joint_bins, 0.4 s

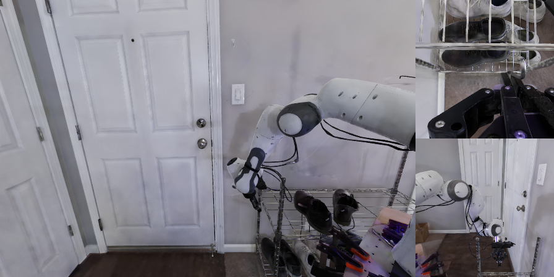R joints 9 69 -12 -87 -14 138 -36, 572 -80 -158, -25 -36 -90, -79 61 -3, 6. Camera 55 616 499, 79 -55 -26, -58 -81 -4

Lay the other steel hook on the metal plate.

128 126 128 128 128 126 127 1
